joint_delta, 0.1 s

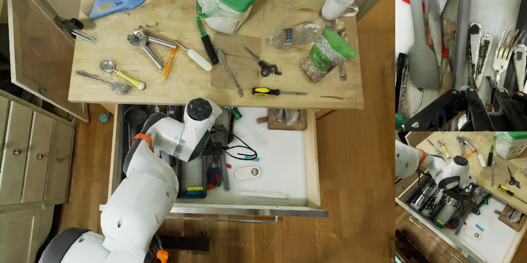R joints -14 36 -4 -108 3 142 -29, 596 -191 102, -2 1 -100, -14 99 1, 21. Camera 412 -212 1127, 19 2 -98, 10 -100 0

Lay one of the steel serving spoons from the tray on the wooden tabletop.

R499535504516503534496501
